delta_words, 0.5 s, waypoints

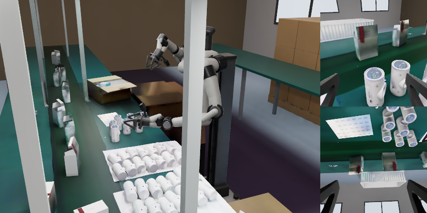R -72 468 2051, -54 81 -22, 33 -3 -94, 89. L -192 706 1705, -99 -2 16, 16 3 99, 89. Camera 853, 0 34 94, 100 0 0

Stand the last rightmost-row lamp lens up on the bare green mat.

done
